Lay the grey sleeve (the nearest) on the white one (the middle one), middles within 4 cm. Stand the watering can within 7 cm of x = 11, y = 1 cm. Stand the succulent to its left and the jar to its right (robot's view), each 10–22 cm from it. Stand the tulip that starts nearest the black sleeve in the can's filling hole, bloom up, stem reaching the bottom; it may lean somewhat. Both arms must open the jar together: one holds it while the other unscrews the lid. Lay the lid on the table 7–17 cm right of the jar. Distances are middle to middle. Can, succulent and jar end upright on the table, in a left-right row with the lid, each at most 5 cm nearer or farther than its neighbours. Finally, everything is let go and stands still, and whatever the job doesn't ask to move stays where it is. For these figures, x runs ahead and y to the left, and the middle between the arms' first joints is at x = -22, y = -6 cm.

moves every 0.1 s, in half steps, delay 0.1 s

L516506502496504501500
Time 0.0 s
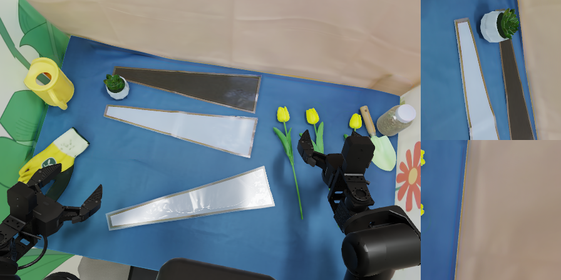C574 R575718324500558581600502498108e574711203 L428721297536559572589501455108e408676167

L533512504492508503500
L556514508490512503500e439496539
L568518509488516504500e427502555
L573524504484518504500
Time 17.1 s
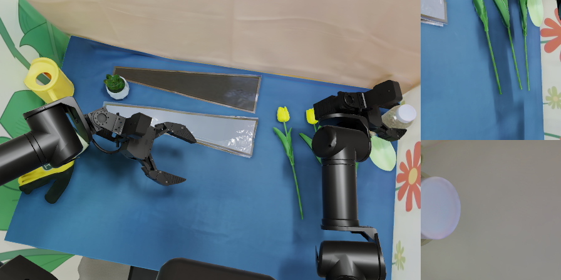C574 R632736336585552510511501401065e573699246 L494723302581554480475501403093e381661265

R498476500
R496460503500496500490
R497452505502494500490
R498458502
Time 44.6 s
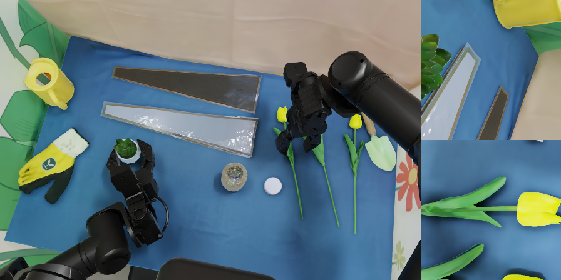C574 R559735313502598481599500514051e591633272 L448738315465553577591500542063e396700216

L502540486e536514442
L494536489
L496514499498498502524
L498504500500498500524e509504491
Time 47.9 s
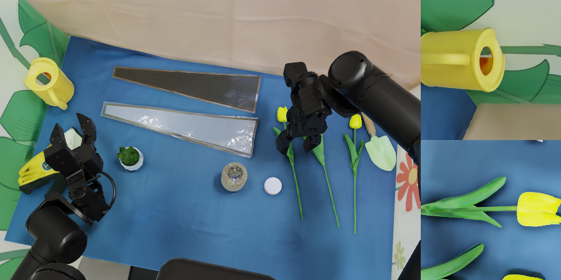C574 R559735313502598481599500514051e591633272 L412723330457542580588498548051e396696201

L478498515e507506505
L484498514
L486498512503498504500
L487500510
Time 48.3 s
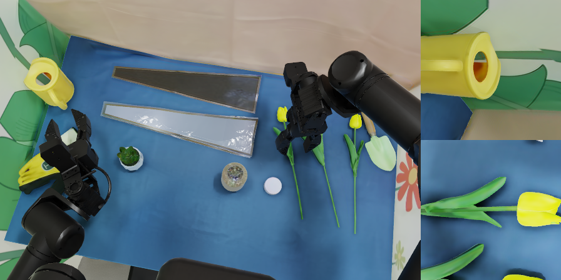C574 R559735313502598481599500514051e591633272 L408723333455540580587499549051e396696202

L491500507
L491500507
L489498510
L491498509502500502500
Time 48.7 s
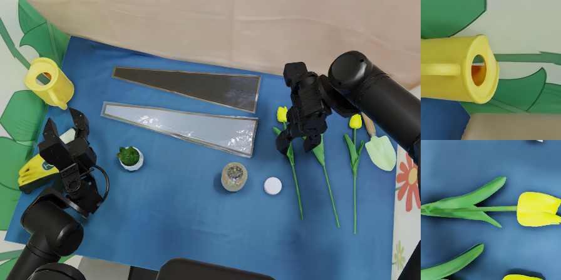C574 R559735313502598481599500514051e591633272 L406724334455540580587499549051e396696202

L495496507
L496496503
L500496502
L500496502
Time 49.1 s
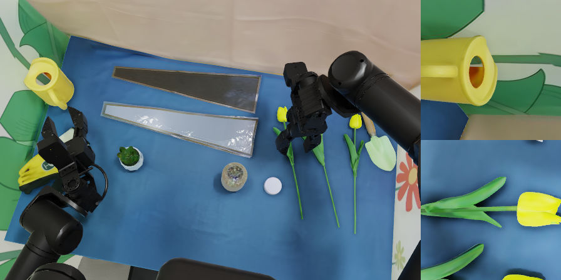C574 R559735313502598481599500514051e591633272 L406724335455539580587499549051e396697203

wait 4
L495502507
L492506513
L482514531500500500492
L476522544500500500492
L470524549500500500489
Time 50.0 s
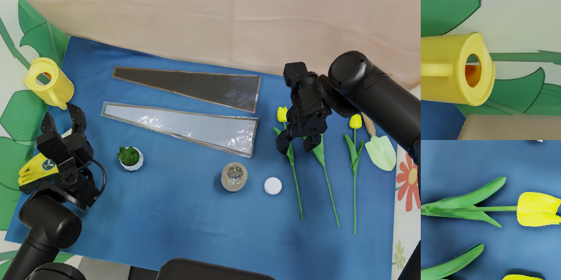C574 R559735313502598481599500514051e591633272 L403725339455539581587499549047e396698206

L472524548500500500493
L481518535500500500494
L489514522
L495508509498500500462
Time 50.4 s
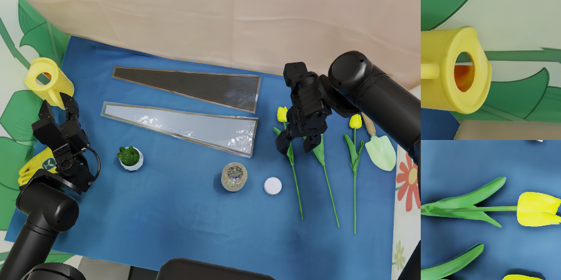C574 R559735313502598481599500514051e591633272 L398729347455538581587499549038e396700212

L498504502498500500463
L500504500500500500473
L502504500500500500489
L502502500500500500489
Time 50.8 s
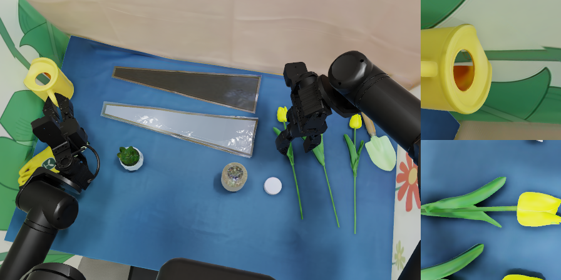C574 R559735313502598481599500514051e591633272 L398729348455538581587500549012e396700213

L502502500500500498489
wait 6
L500492500
L500480500
L498456498
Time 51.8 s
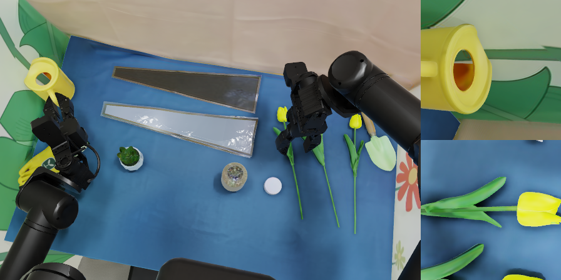C574 R559735313502598481599500514051e591633272 L399729348456540581587499549012e395699213

L494434501
L494438503
L494456503e498500502
L494478501e504502499
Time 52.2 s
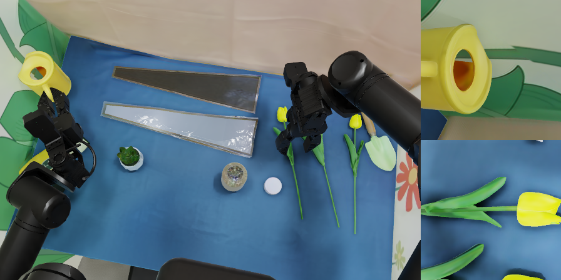C574 R559735313502598481599500514051e591633272 L399720348456540581588499548012e394698214

L494486501
L496490501
L496492501
L496492501
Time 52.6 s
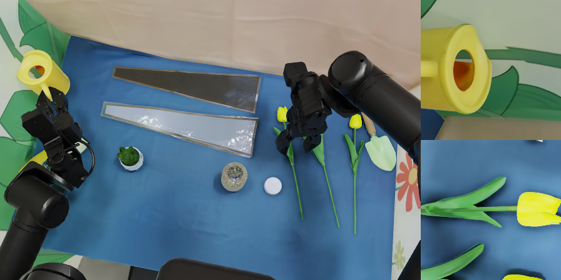C574 R559735313502598481599500514051e591633272 L399719348456539581587499548012e394698213

L496494501
L496496501
L496496501
hold
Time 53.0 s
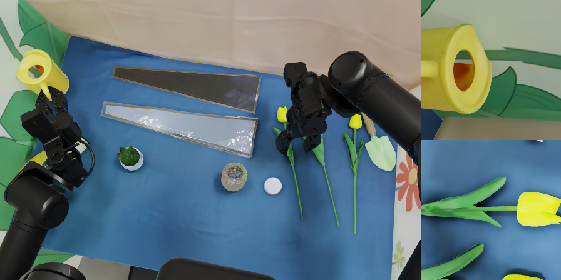C574 R559735313502598481599500514051e591633272 L398718348455539581587499549012e394698213

hold
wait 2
L519494491502506500490
L538490483504512497490
L555486476507516493490
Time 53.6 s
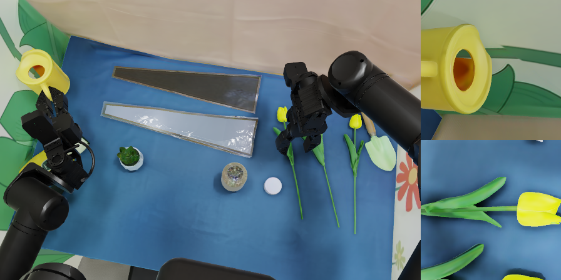C574 R559735313502598481599500514051e591633272 L402717347459538583589498545012e394697211

L561482471509518493490
L564484469509520493490
L541492478503512495490
L541496476503512495490
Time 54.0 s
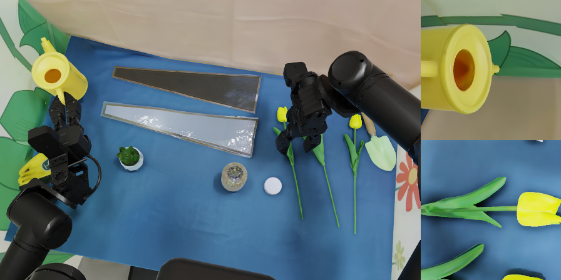C574 R559735313502598481599500514051e591633272 L412713342470534589593492535012e393695204

L556490470505516495490
L568492462505518495490
L547494473503514495490e510492468
L547498471503514495490e510492466
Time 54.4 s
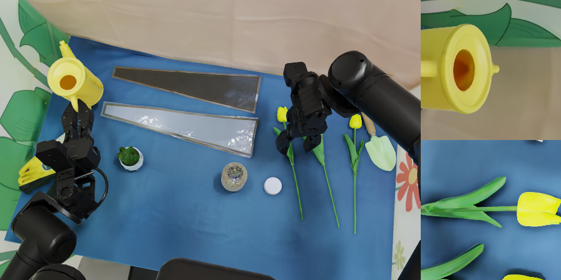C574 R559735313502598481599500514051e591633272 L422711336480531593596489524012e393692198

L554494464506516497490
L565496459504520497490
L546500469502514498490
L544500470502512498490
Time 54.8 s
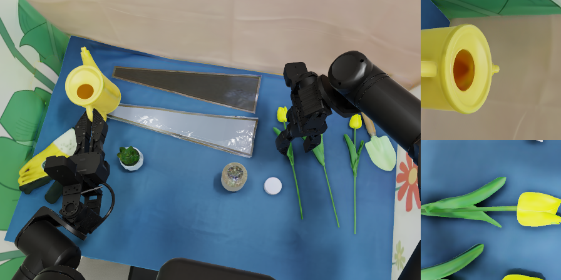C574 R559735313502598481599500514051e591633272 L432710330491528595598487513012e394689192

L555500462504516499490
L564502455502518500490
L544506466500514500490
L544504466500514500490
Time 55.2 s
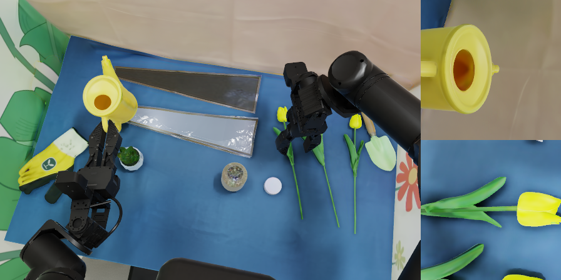C574 R559735313502598481599500514051e591633272 L444709322502526596599487501012e393684188

L551506459500516502490
L560508451500518502490
L541508464500512500490e502486484
L541510462498512500490e502486484
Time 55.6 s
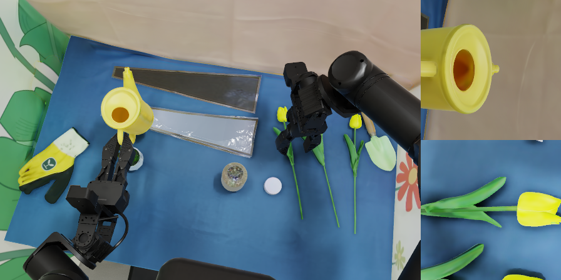C574 R559735313502598481599500514051e591633272 L452710315511525596599489492012e391681185

L548512455498514502490
L555514448497516505490
L539512462496512503490
L539514460496512503490
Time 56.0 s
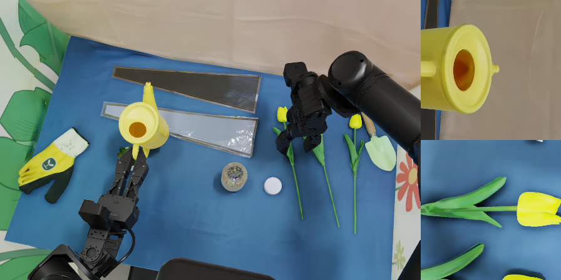C574 R559735313502598481599500514051e591633272 L461712307519527594598492483012e391677183

L546516451497514505490
L551522445493516505490
L537514461494512503490
L535516459495510505490
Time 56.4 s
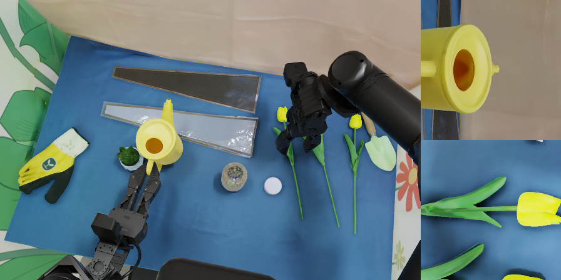C574 R559735313502598481599500514051e591633272 L470716297527531591596496473012e389674183

L542522450493512507490
L543528446491514505490
L531518463494510503490
L522524473496506503490
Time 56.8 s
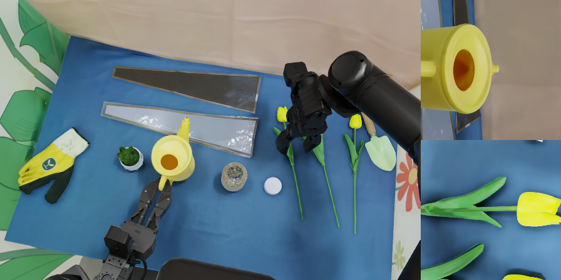C574 R559735313502598481599500514051e591633272 L477719288533535588594499465012e388673183

L519530477496506503490
L516528482496506503490
L514520486
L513518488
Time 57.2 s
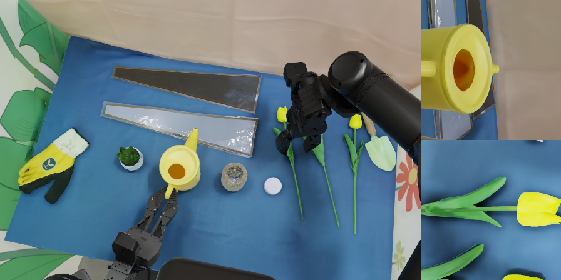C574 R559735313502598481599500514051e591633272 L480725285535538586593501462012e388673183

L509510493498502500490
L504508497
L504510499
L502512500
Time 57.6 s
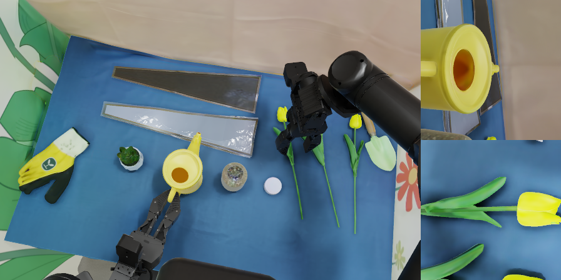C574 R559735313502598481599500514051e591633272 L481727284535539585592501461012e389674183

L504510499
L504510499
L504508499
L502506500
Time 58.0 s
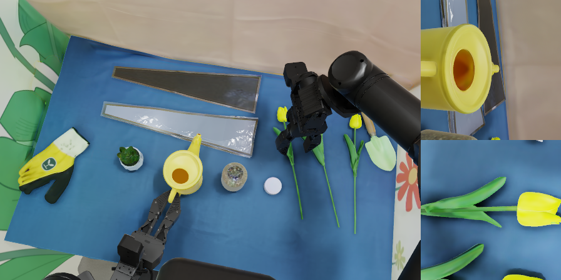C574 R559735313502598481599500514051e591633272 L481729284535538585592501462012e389675183

L502504500500500498525
L502504500500500498525
L502502500500500500521
L504502497498500500508
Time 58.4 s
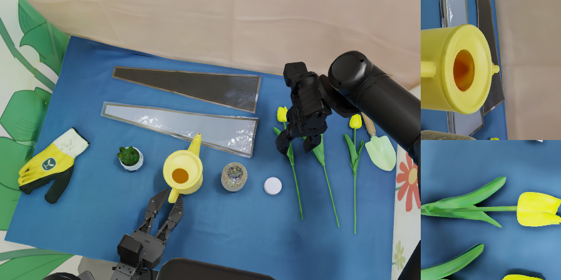C574 R559735313502598481599500514051e591633272 L481730284535538586592501462034e390676183

hold
hold
hold
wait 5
R500506500500500500485 L495492493
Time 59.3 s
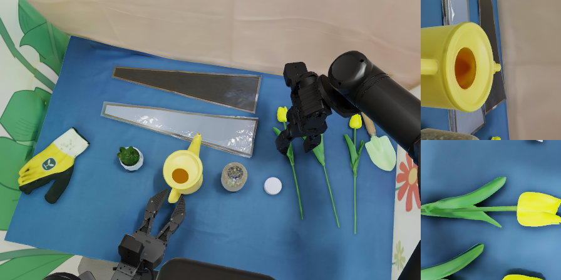C574 R559735313502598481599500514051e591633272 L481730283535539585592500462035e390675182

R500512500500500500485 L492484483
R498530502500500500488 L485466468502502500513
R497544505500500500495 L480452456500502500513
R496532501 L486470470498500500510
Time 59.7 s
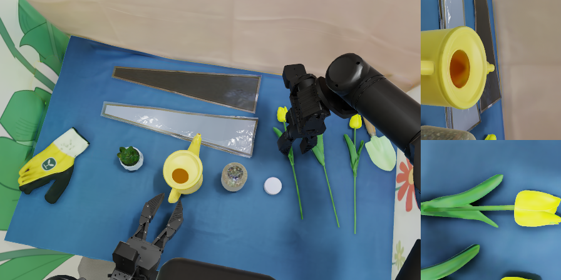C574 R559741314503598481599500514036e590636273 L478723278536538585592500461045e387669182

R496532501 L493480481500500500511
R497542505 L494478485500500500509
R498538500 L494484489500500500506
R498524498 L497494496
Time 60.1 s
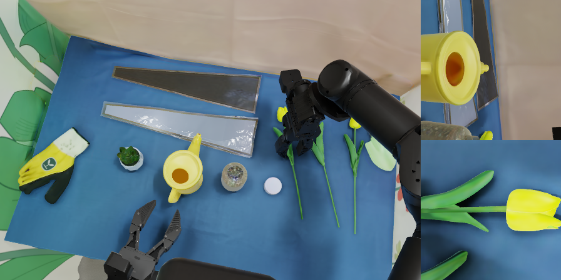C574 R558748314503598480599500514036e588640273 L477719275536538585592500462055e384662181

R498510502502500500464
R498504502500500500464
R498500500500500500474
R500500500500500500481
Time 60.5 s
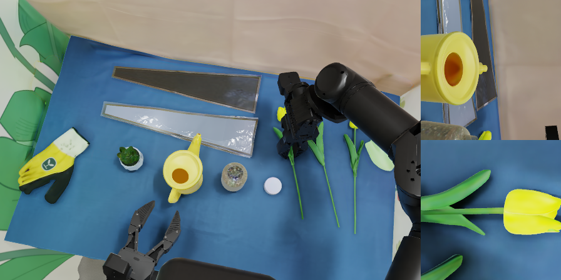C574 R558749314503598481599500514020e587642274 L477719275535538585592500462055e384662181

R500500500500500500481
R500500500500500500481
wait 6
R500488500
R500478500
R500466502
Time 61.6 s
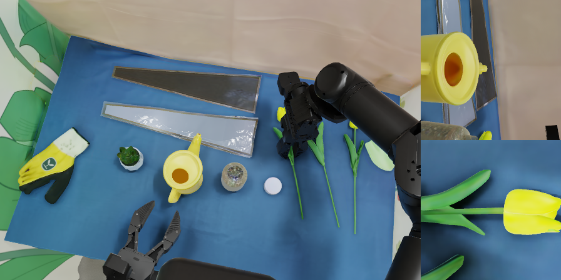C574 R558747314503598480599500514020e587641274 L477719275535538585592500462055e384662181

R502466502
R502470502e513490494
R502476500e511496494
R496482501
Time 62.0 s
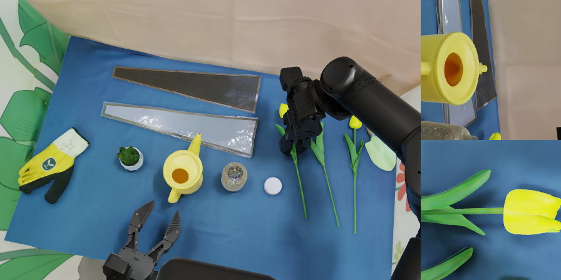C574 R558741314504598481599499514020e589638273 L477719275536538585592500462055e384662181

R496488499
R498488502
R500488502
R500486502
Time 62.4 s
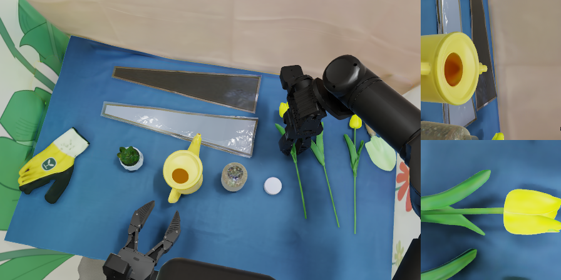C574 R558739314503598481599500514020e590637273 L477719275535538585592500462055e384662181

R500486500
R500488500
R502492500
R502496500
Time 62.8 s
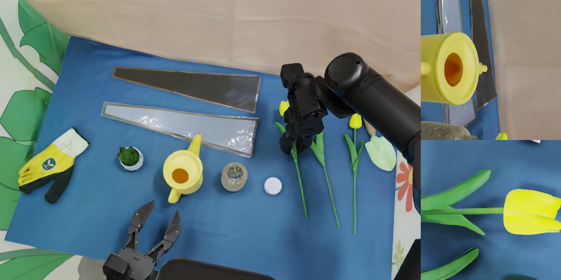C574 R558737314503598481599500514020e590636272 L477719275535538585592500462055e384662181

hold
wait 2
R494490501501496504490
R486482500501492506490
R470464502506482511490
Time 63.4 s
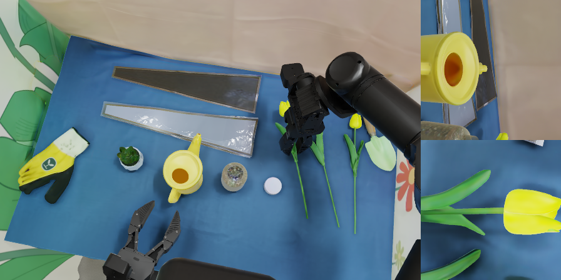C574 R557736314502598481599502517020e591635272 L477719275536538585592500462055e384662181

R454450502506474517490
R446438501507472521490
R442436502509470523490
R442436502509468523490
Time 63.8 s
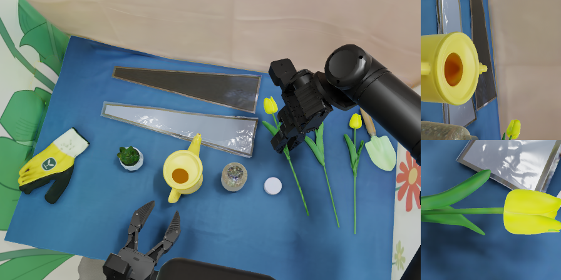C574 R549727313493598484593512534020e592633271 L477719275535538585592500462055e384662181

R442436502508470525490
R441440498506472525490
R445446495506472527490e507494495
R443448494508472527490e511496494
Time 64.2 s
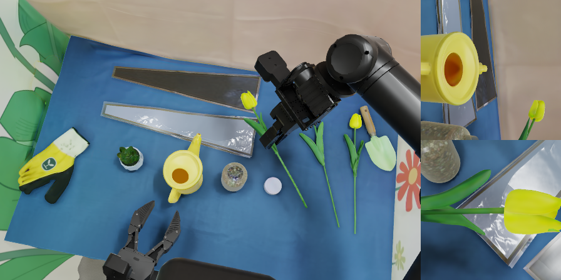C574 R536713312477596485578528556020e593632270 L477719275535538585592500462055e384662181

R449444495509472525490
R447446493506472527490
R444450492506472529490
R446452489508474531490e520498487
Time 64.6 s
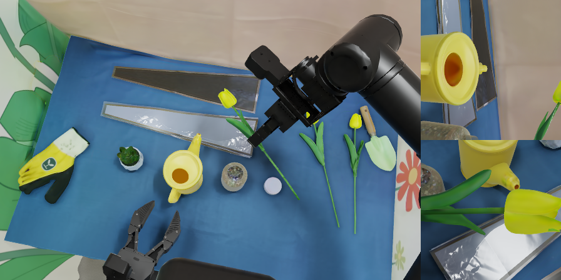C574 R527704312464592484562536570020e595633269 L477719275535538585592500462055e384662181

R450454487508474529490e526486482
R460458491510476527490
R458458490508476529490
R460460487508476529490
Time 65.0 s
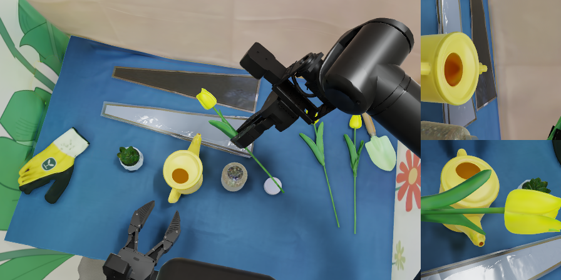C574 R517694309448583481539543582020e600632266 L477719275535538585592500462055e384662181

R458462488508476529490e518496485
R458466486508478529490e518504485
R464470487510478529490
R464470485508478531490
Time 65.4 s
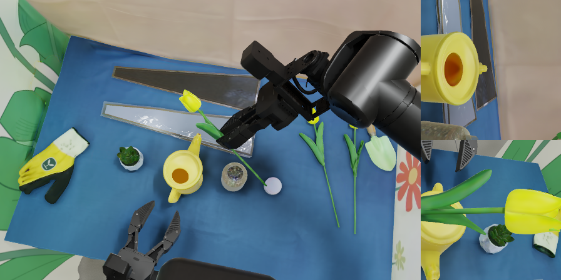C574 R508686306435572475514544589020e604633264 L477719275536538585592500462055e384662181

R465472483508480531490
R463474483510480531490
R463474483510480531490
R465474481510480531490
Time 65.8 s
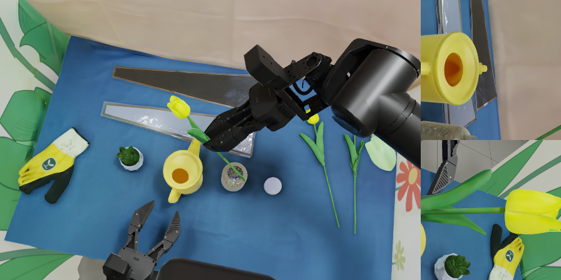C574 R499679303424556468488536592020e607640261 L477719275535538585592500462055e384662181

R467476480511480533490
R467480480511482533490
R469484482513484533490
R473484481512484531490
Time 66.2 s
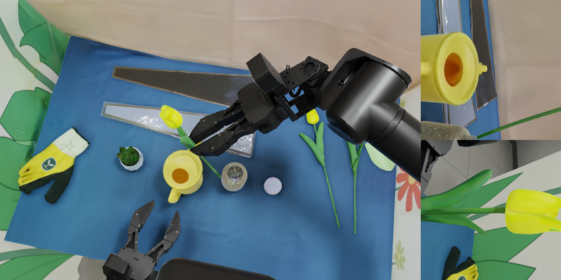C574 R493674299418542462470525592020e607646261 L477719275536538585592500462055e384662181

R477486483509486525490
R480490489507490519490e488540502
R483492490506492517490e488536502
R485492492506492515490
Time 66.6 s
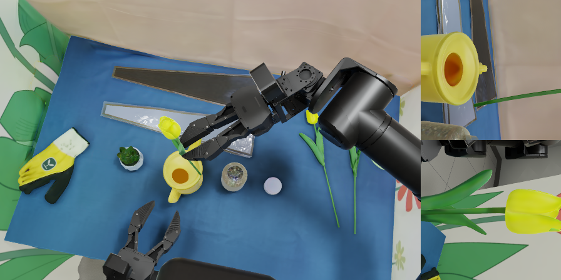C574 R489671296415530457458511590020e605653260 L477719275536538585592500462055e384662181

R489492491506492513490
R489492493506494511490
R489496495503496510490
R489494495503496510490
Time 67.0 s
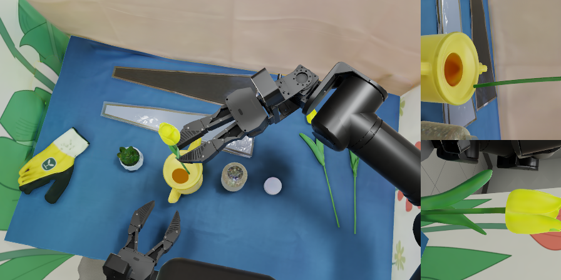C574 R487670294415526454454505588020e604657260 L477719275536538585592500462055e384662181

R491494495503494510490
R495496497503496506490
R496500501
hold
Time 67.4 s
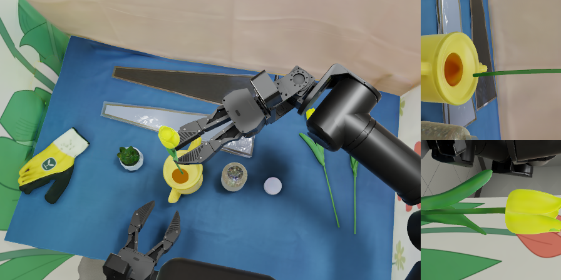C574 R486669293415523452451501587020e603659261 L477719275536538585592500462055e384662181

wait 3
R500506502498500502490
R500512502499500504490
R500532500497500505490
R500548498495500505490
